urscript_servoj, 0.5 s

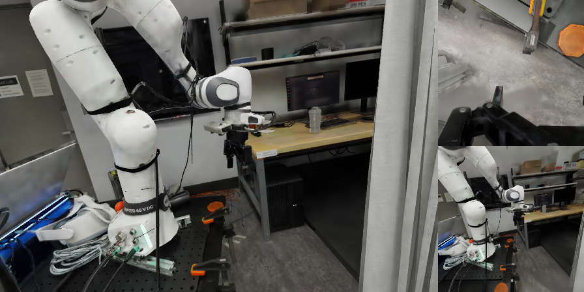R joints 38 -18 -7 -163 -5 136 5, 263 160 168, -13 -10 -99, -52 86 -2, 87. Camera 306 -537 478, -12 95 -29, 99 9 -14
servoj([0.6678, -0.3077, -0.1227, -2.8510, -0.0903, 2.3691, 0.0919])
rq_move(2)

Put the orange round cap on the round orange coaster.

servoj([0.7805, -0.1745, -0.0432, -2.8901, -0.0183, 2.4728, 0.0970])
rq_move(0)
